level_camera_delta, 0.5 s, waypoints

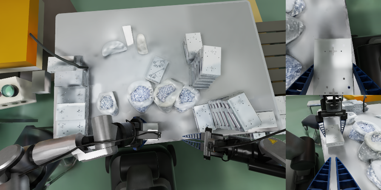R 192 631 -78, -86 50 12, 13 0 99, 10. L 15 701 -54, 50 87 0, 1 -1 -100, 80. Camera 754, 1 98 18, 100 -1 0

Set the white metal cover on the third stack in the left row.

R500500500500500500499 L317435553501517500485
